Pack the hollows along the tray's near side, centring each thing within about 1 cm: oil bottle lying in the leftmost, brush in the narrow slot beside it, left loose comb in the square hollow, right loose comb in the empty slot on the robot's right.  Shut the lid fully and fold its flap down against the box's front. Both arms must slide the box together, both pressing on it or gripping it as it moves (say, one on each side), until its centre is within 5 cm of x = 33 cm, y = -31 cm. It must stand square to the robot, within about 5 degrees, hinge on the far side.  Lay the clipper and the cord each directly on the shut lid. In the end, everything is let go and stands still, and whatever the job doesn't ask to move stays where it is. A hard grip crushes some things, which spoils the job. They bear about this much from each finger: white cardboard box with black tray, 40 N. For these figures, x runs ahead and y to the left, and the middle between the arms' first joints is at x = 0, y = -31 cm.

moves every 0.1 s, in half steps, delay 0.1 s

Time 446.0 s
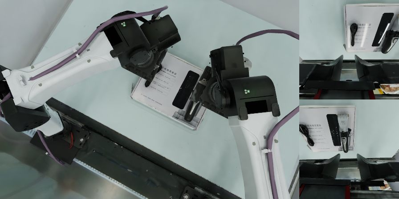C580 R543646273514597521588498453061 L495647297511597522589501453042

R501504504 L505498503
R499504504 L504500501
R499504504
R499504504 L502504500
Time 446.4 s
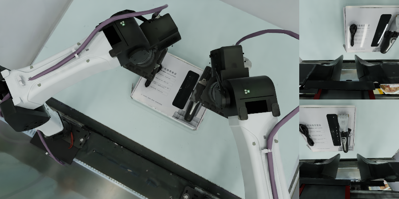C580 R543646273514597521588497453061 L495646297512597522589500454042

R499504504 L502504500
R499504504 L502504500
R499504504 L502504500
R501504504 L500504500
R501504504
R499504504
R501502504 L500504500
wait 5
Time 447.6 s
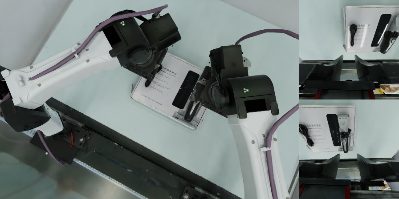C580 R543647273514597521589497454061 L495646297512597522589500454042

hold
hold
hold
hold
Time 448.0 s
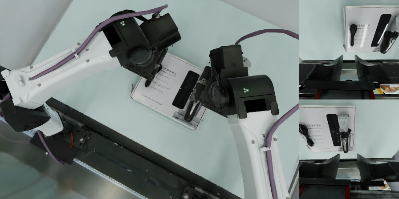C580 R543647273514597521589497454061 L495646297512597522589500454042

hold
hold
hold
hold
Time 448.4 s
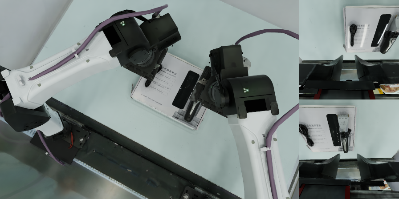C580 R543647273514597521589497454061 L495646298512597522589500454042

hold
hold
hold
hold
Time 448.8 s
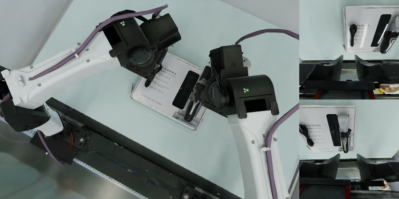C580 R543647273514597521589497454061 L495646298512597522589500454042

done
